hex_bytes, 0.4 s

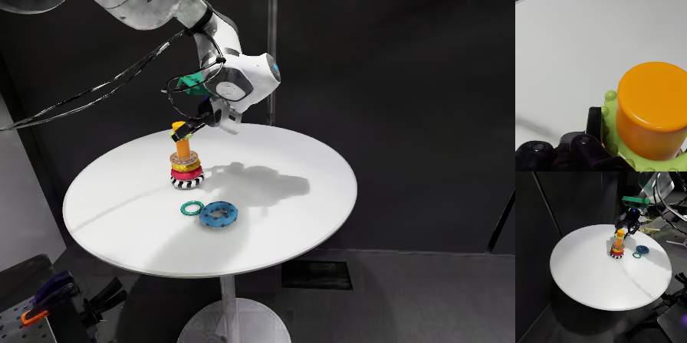R -220 324 804, -75 59 30, 39 2 92, 65. Camera 485, 0 49 87, 100 1 0

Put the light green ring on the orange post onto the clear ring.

73080189B803809806B61
